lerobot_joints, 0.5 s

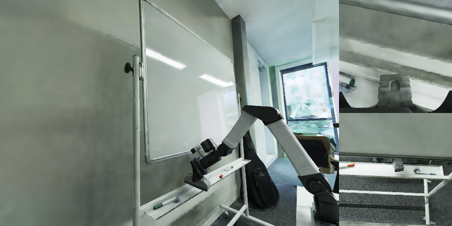R joints -1 114 61 17 -8 -10, 495 11 90, 81 13 -58, 20 -98 6, 53. Camera 39 686 392, 69 -72 10, -72 -70 -3
{"j1.pos": -0.6, "j2.pos": 114.1, "j3.pos": 61.0, "j4.pos": 17.3, "j5.pos": -8.1, "j6.pos": -10.1, "grip.pos": 71}

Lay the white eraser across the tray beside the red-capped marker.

{"j1.pos": -9.3, "j2.pos": 111.9, "j3.pos": 60.1, "j4.pos": 18.2, "j5.pos": -12.6, "j6.pos": -10.4, "grip.pos": 17}
